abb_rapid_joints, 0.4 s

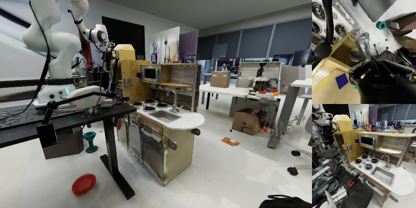R joints 76 -5 -36 -139 -1 153 -9, 423 360 409, 20 23 -95, -76 65 0, 0. Camera -49 -955 404, 60 74 -29, 78 -63 0
MoveAbsJ [76.1,-4.5,-36.4,-138.9,-0.9,153.0,-9.4], vmax, fine, tool0;
g_MoveTo 0.4;

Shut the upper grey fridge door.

MoveAbsJ [70.6,-5.9,-35.5,-143.5,-11.2,164.1,7.4], vmax, fine, tool0;
g_MoveTo 0.0;
